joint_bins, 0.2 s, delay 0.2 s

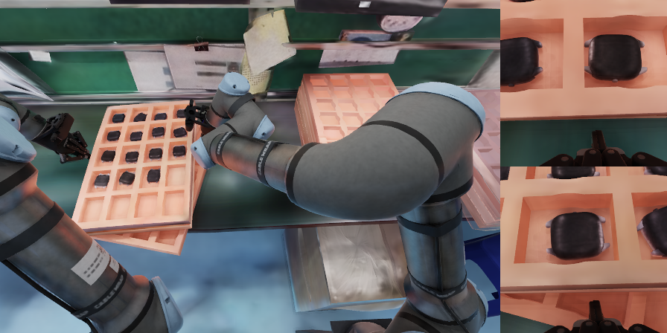R joints -51 -129 -87 -38 110 -50, 605 143 73, -2 43 -90, 100 4 0, 0. L joints -49 -124 -88 -76 70 132, 594 527 60, 1 -44 -90, -100 -4 0, 0. Camera 82 -2 768, 54 -3 -84, -4 -100 2

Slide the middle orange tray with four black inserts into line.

128 128 128 128 128 128 0 128 128 128 128 128 128 1
